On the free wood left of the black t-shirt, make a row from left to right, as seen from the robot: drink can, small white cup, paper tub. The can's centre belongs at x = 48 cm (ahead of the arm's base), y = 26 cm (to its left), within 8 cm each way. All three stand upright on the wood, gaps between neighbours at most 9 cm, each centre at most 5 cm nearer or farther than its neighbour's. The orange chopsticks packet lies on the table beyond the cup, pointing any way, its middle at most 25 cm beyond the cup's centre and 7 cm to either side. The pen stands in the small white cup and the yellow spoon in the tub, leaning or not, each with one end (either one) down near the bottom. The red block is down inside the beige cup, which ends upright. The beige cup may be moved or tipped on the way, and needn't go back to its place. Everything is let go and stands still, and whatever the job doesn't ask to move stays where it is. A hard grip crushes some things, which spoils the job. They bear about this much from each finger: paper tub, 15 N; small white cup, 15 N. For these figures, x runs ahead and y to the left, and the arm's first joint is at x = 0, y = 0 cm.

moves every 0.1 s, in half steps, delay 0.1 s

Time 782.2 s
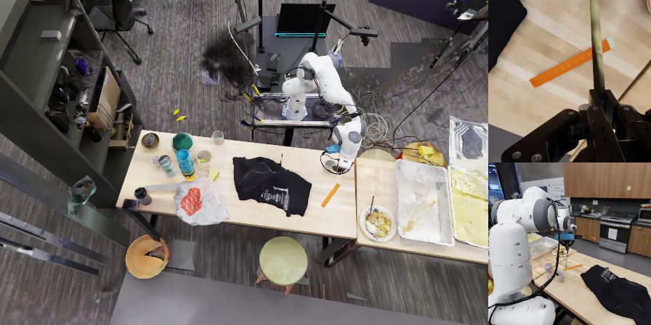C561 R641918464505599490591499542010e598818577

R572512592493464498490e496478557
R538506562493478498490e492482544
R512500536493488498490
R500498521493494498490
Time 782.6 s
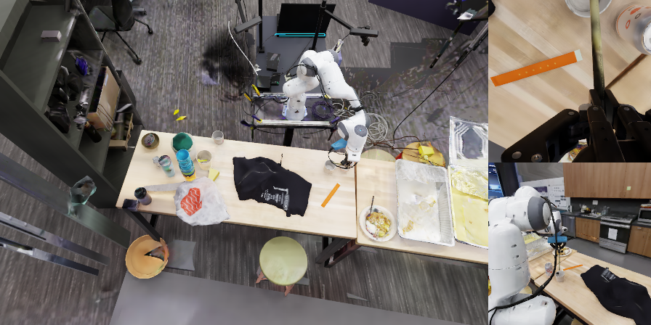C561 R650920473507599491585499553010e599816581

R499496517493496498490
R501496516495496497490
R501498516
R501498512
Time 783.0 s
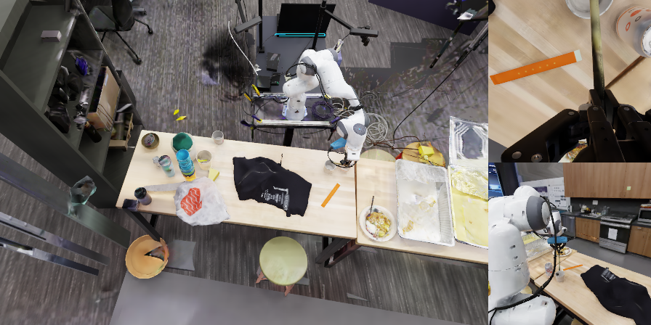C561 R649920474507599489584500555010e598815583

R502498508
R503500503
hold
R503502497
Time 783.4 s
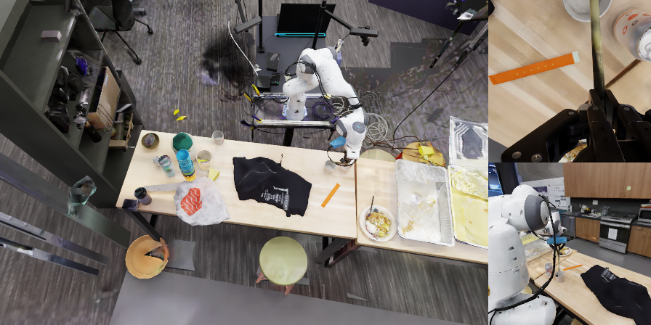C561 R649920476508599488583500556010e597814585

R501502496
R501502496
R501502496
R503502497
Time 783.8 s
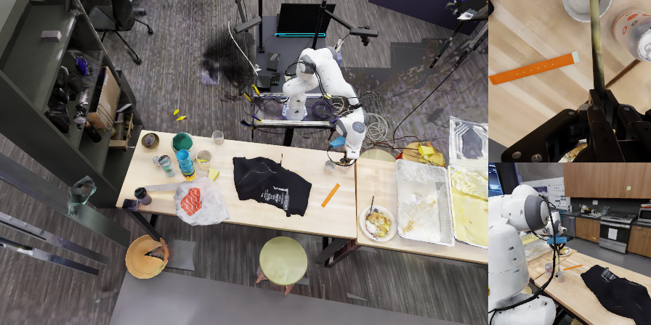C561 R649920476508599488583500555010e598815585

R503502497
R503502497
R501502496
R501502496
R499528496
R499554496
R496574499
R493582504
R493568506
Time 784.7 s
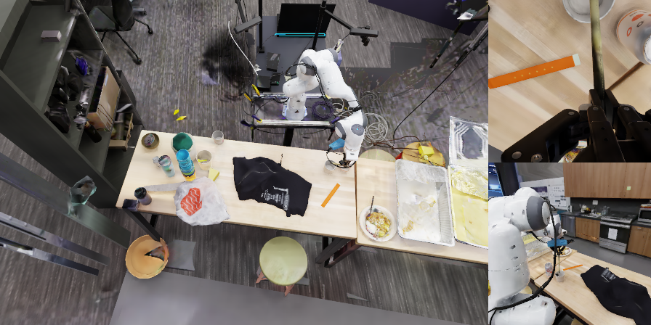C561 R649926475508599489583500555010e599816582

R492554509
R494540508
R492532509
R494526508
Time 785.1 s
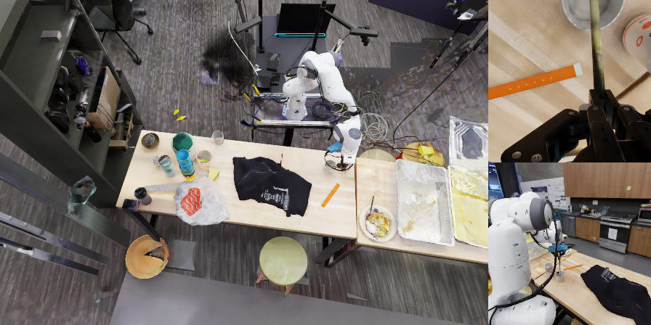C561 R649935476508599489583500555010e600817579

R494524508
R494522508
R494522508
R494520508
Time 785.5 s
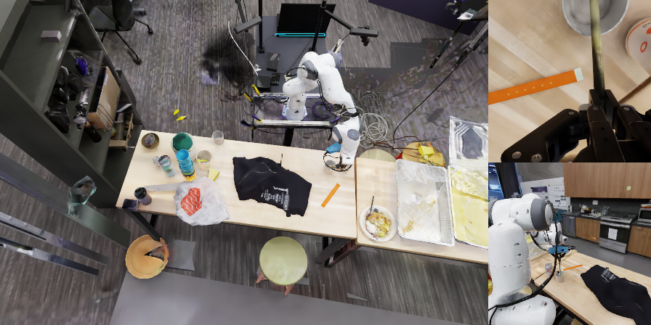C561 R648938476508599489583500555010e600817578

R494518508
R496512507
R497508505
R497504505
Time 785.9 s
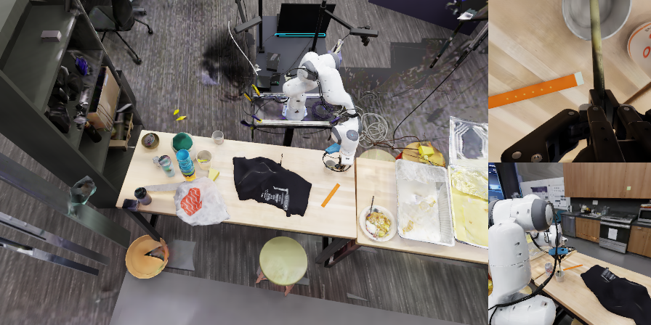C561 R648941477508599489583500555010e600818577

R499502504
R497502505
R497502505
R497502505
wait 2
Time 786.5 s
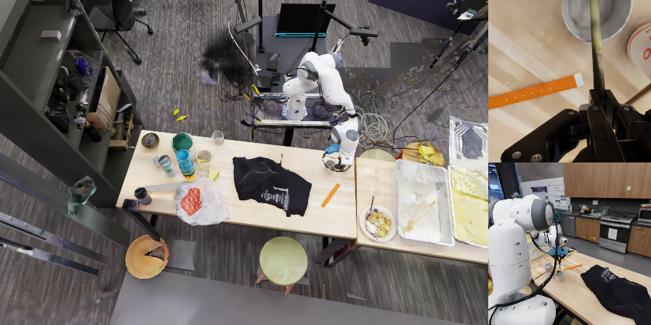C561 R647941477508599489583500555010e601818577

hold
hold
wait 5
R500498500498500501519
R501498502500500500519
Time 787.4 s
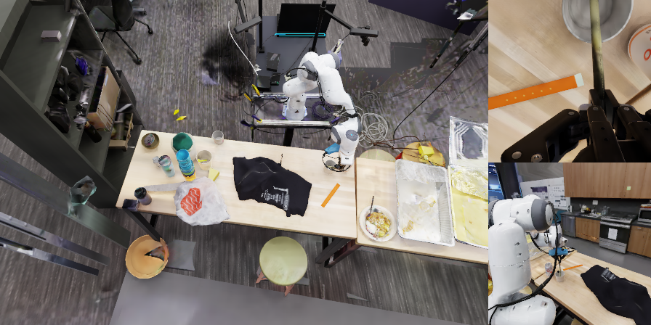C561 R647941477508599489583500555011e600818577

R501498502500500500518
R501500502500500500509
R500464500
R500428500
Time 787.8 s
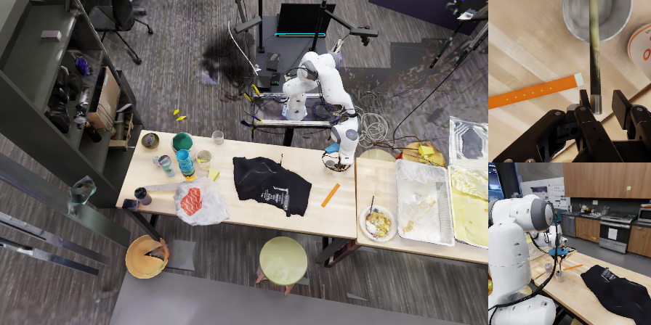C561 R647940477508599488583500555030e600817579

R501396502
R499376504
R499370502
R499372502
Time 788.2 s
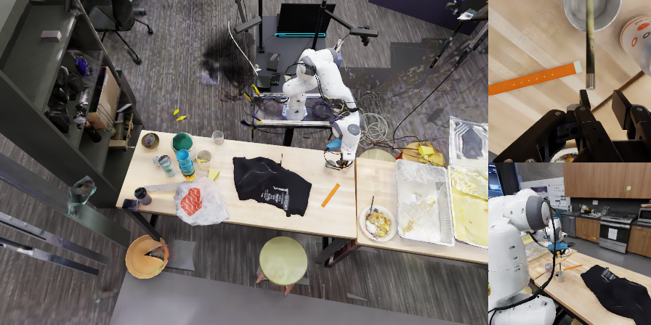C561 R648927477509599487583500556030e597815584

R498412501
R500452500
R499486498505502503500
R499502498505502505500
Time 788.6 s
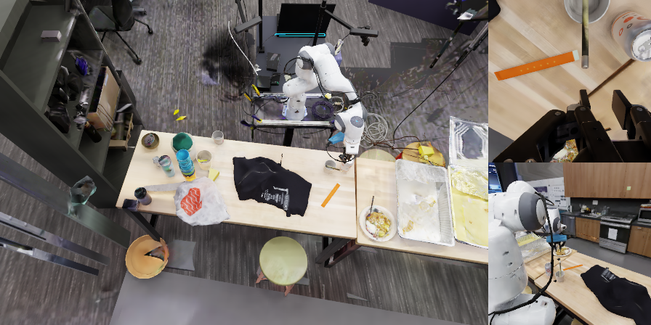C561 R647913478510599486583500556030e595813591

R499504496505502505500
R501504496505502503500
R500502492
R502502491
